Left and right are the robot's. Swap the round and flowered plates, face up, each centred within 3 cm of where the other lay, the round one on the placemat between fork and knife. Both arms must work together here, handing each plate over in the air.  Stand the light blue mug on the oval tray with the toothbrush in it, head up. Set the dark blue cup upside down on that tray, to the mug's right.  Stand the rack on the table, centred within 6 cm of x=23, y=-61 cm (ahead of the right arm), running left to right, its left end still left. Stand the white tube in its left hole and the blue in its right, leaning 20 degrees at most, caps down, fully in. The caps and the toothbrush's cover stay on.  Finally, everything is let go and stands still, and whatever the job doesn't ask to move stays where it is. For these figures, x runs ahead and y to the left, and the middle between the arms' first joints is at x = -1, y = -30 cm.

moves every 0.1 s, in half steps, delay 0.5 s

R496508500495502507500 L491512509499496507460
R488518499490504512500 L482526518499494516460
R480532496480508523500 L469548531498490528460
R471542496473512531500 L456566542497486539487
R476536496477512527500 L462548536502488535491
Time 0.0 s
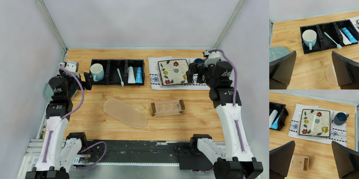C560 R572667374484539591598499518084 L432672371521521596598500479084

R475538495474516528500 L459542534502486541500
R474536493473520531500 L454536534505486547500
R471544490467524536500 L449544532506484553500
R468548489465526537500 L442556531501482557500
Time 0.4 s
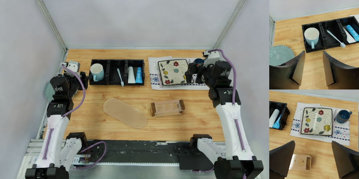C560 R570670374482543588598506517084 L430679374516526595598507481035

R469546486463528538500 L440556523500482558500
R468544485464530536500 L440548518500484558500
R467544483461534535500 L442538513500486558500
R469542482462536532500 L444538508498486559500
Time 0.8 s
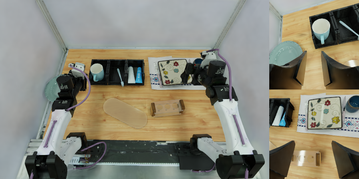C560 R565676373481553583597521509084 L424689378506533594596524486034

R471540481461538530500 L446538500495486558500
R473536482463540529500 L448536494493486559500
R473536482464542527500 L447532488492488560500
R473534482463542525500 L450528485491488558500
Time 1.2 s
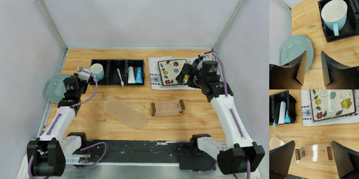C560 R560684371480564574593537493084 L417702380491539592588547488034

R474532479464544522500 L451526477488488557500
R476532478462546519500 L452522475488488557500
R478530478463548516500 L454520469487490555500
R480530478464548513500 L454518465485490556500
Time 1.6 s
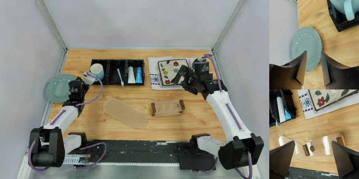C560 R555692368481575563585545472084 L411712379477543587573567486034

R483528479467550510500 L458514460485490554500
R485526478469552509500 L460512460482490554500
R487524478469554504500 L465518466485490547500
R491524478468554503500 L468524471490490538500
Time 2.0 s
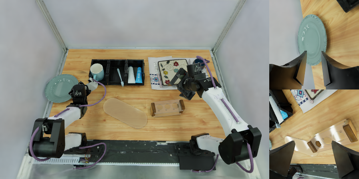C560 R551699364483584551573545449084 L405719374464545582554581480034

R493526477468556498500 L477528485498492528500
R497528475469556495500 L484524495506494517500
R499528471473558491500 L490510507514496511500
R502526472474558488500 L492500511517496507500
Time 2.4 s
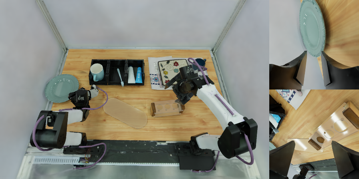C560 R547705360488591539559538428084 L400725368452545575534589469034

R506526472477556485500 L494486510518496505500
R510528475479550484500 L495480507515496504500
R512522479483542484500 L495480503513496503500
R515518486489532487500 L495486498508496503500
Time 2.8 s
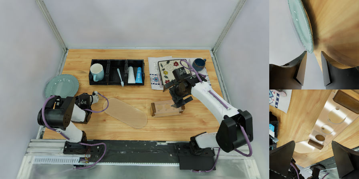C560 R545711356495597525541525412084 L397735365446546570526589461034

R515516490492522488500 L494488496506496504500
R515518490495516489500 L493492495504496503500
R516522488493512490500 L495494494
R515526486493508490500 L496496496
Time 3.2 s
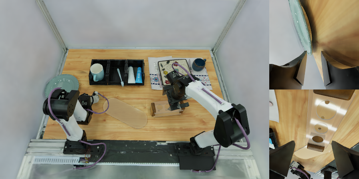C560 R543716353503599516522515404084 L397735367446542573525591466034

R513524489495506489500 L496498497
R512520492496506491500
R513514494496504491500
R513510494496504493500
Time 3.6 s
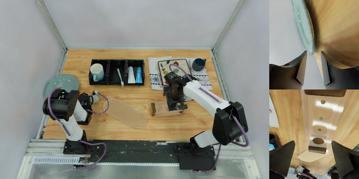C560 R543717353505599514514513402084 L397734367445540573525592468034

R512508492496504491500
R513508491496504491500
R513508491496504491500
R513506491496502493500
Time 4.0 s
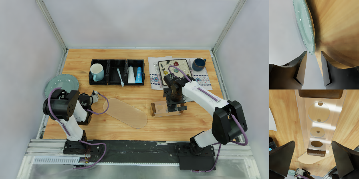C560 R543719353506599513513512402084 L397733367444540573525592469034

R511504490496502493500
R508504489496500496500
R505502491
R504502494
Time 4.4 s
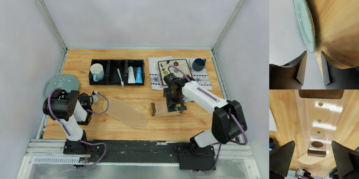C560 R544720353507599513512512401084 L397733367444540573525592469034

hold
hold
hold
hold
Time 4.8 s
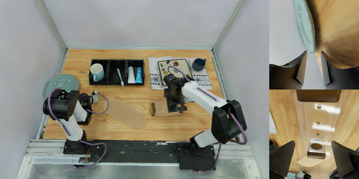C560 R545720352510599512511511401084 L397733367444540573525592469034

hold
R500504500499500498500 L492502511500498500500
R500510500496500497500 L484504521503494501500
R499516498494498496500 L478504533503492501500
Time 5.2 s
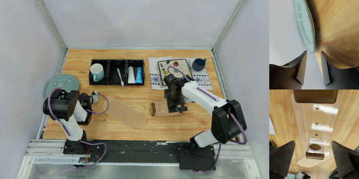C560 R545721352510599511511510401084 L397733367444540573525592469034

R501518497494498496500 L473498545507490501500
R499522498 L472488547511490499500
R499526498497498499500 L472488543513490498500
R497534504503498501500 L482490531509492500500
R494540510506498504500 L490494521506496499500
R492542511510498506500 L498494514
R491542513512498505500 L497492513
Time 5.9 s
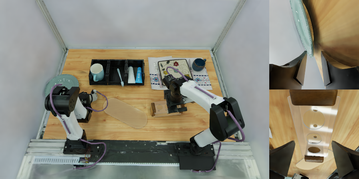C560 R546723351512599507511505401084 L393735370440540570526592469034

R489528514512498505500 L497492513
R489514514509498505500 L497492513
R489502514507498505500 L498494510504500500467
R490498516506498504500 L498496505504500500467
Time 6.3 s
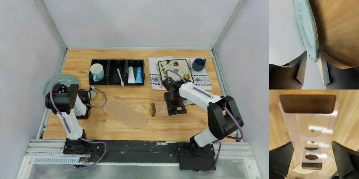C560 R547729349513599506511504401085 L391735373439539569526592472034

R491498513506498504500 L498498501502498499478
R490498512506498504500 L496496502503498501494
R492498511 L498496501503498501494
R495498507 L498496501503498501494
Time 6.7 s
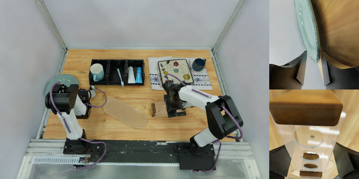C560 R547733349512599508511506401085 L391734374439538569527592473023

R497506504498500501500 L498496501
R498512501495500498500 L498496501
R499520498491500495500 L501480502
R500520500491500495500 L504466500502500504494
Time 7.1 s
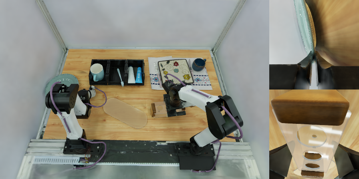C560 R546733351511599510511509401085 L391734374439538569527592473006

R499516503492500497500 L506450499503500505494
R496514506494500496500 L509436500504500507494
R495512509494500496500 L507416501506498508494
R495510512495500498500 L508400503511498508494
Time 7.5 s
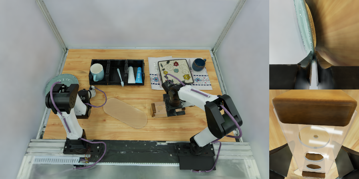C560 R546735351512599508511507401085 L391734374439538569527592473006

R494502514 L507382505513496509494
R493498512 L503370510515496508494
R495498509 L502364508515494508494
R495498509 L501366506513494509494
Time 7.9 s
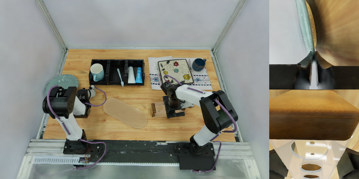C560 R547739349515599502512500401085 L391731373439541568527591469007

R495498509 L501394502509494509494
R495496509 L502404499507494510494
R497498508 L502412499507494510494
R498498505 L502408499509496509494
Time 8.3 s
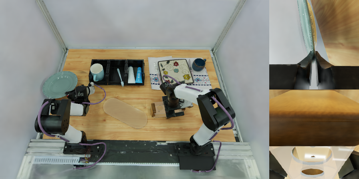C560 R546740350516599501512499401084 L393718373440538570526592472007

L501400502515496508494
L498402505518494509494
R500498500500500500476 L499410507518494509494
R500498500500500500476 L500418504518494509494
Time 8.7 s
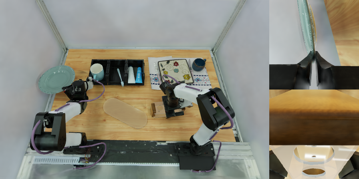C560 R546740351516599501512500401084 L393709373439539569525592470007

R500498500500500500482 L500420504517496507494
R500498500500500500486 L500418504520496508494
R500498500500500500486 L498412505521496507494
R499498498500500500486 L499410507522496509494
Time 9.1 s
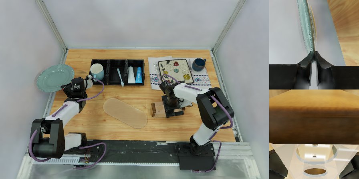C560 R546740351516599501512500401078 L393703373439539569525592470007

L499414507521496507494
L499420507521496507494
L500428504521496507494
L500432504521496507494
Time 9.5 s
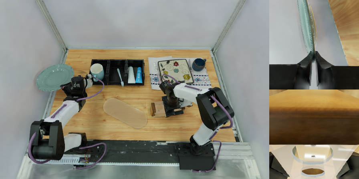C560 R546740351516599501512500401075 L394701373439540568524592468007

L500432504521496507494
L498436505521496507494
L496450506516496505494
L496472504511496504494
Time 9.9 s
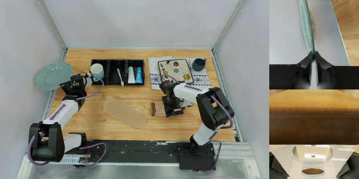C560 R546740351516599501512500401075 L394698373439540568524592468007

L500492504
L502504504
L504508504
L503508505
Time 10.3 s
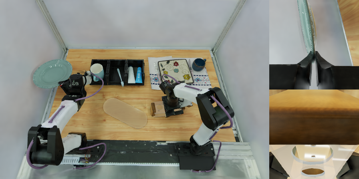C560 R546740351516599501512500401075 L394691373437533570522594475007

L502510504
L504510503
L504512503
L504512503
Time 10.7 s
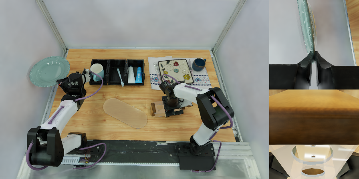C560 R546740351516599501512500401075 L393689373435530570521595479007

L504510503
L503508501
L503506501
L503506501
R500478500 L522506500499510498494
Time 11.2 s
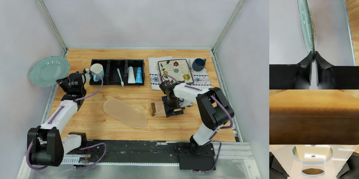C560 R546740351516599501512500401075 L393689373435530570521595479007

R502458499 L540504500498518501494
R518452496 L568504498498530501494
R535454494504504503490 L583504492498540501494
R539468489 L571500490498534501494
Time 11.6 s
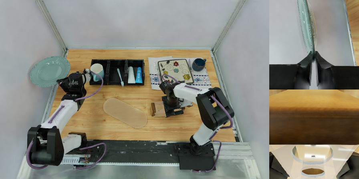C560 R546740351516599501512500401075 L393689373436531570521595478007

R559484484500506500490 L571502490496534502494
R569502473497504499490 L573510489495534503494
R568510471 L565516488491532504494
R571508472497502499490 L574518488491536504494
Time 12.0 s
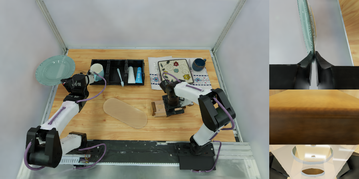C560 R547734350515599502512500401075 L402690375445530578519595476007

R571506476499502498490 L577514489491538504494
R563508478 L568512489494534505494
R567508478500500500490 L574514488494538505494
R572508478502500499490 L577514484494538505494
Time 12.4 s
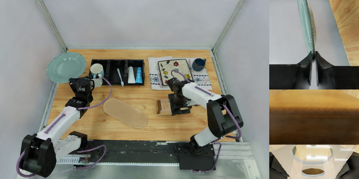C560 R556732349515599501505500400075 L415688374461528588515596476007

R565508479 L566514485494534505494
R555512484502498499490 L574512483496538504494
R544518489 L576512483496538504494
R536522491 L566512481496534504494
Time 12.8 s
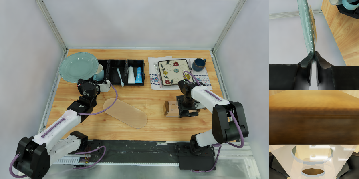C560 R566731346515599500502500400075 L427688374478529593510596473007

R525526497 L576512478497538504494
R514526502505494497490 L577514475497540504494
R508524507506496499490 L566514476499534503494
R508528507506498499490 L574510474499538503494
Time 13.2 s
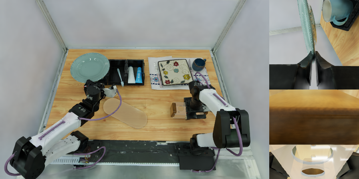C560 R575731343515599499498499400075 L438689372495530595504596471007

R507530510 L578506473500540500494
R506530508 L570502474502536499494
R505532506 L576504469504540498494
R505534506 L580502467505540497494
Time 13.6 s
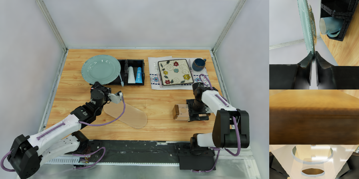C560 R577734341515599498500498400075 L451691369513531594497595469007

R506534504 L572498469504536496494
R506528504 L579494466505540493494
R504522504 L582494464505540493494
R504518504 L575498467505538493494
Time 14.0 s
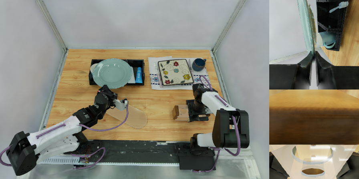C560 R578736342515599500500500400075 L461693365529533590489594468007

R505518502 L582500464504540496494
R504516500 L585502460504542494494
R503510501 L580498463505538493494
R502504504502500499514 L586496458505542491494
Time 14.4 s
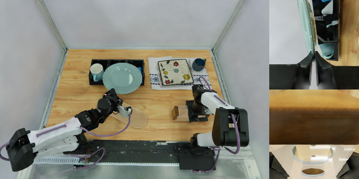C560 R578737342515599500500500400075 L472694359545533583484594471007

R501500502501500497510 L588496457506544490494
R502500499499500498509 L580492463506540490494
L577506462505538488494
L572516465505536488494
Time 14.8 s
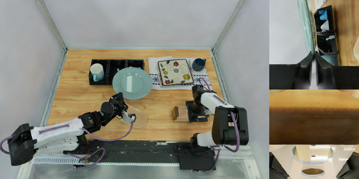C560 R578740342515599500500500400075 L483697353559535573478594473007

R501478497 L555530475505528488494
R501456497 L539536483505520488494
R501432497 L524524490506512486494
R500412504 L520510495509508482494
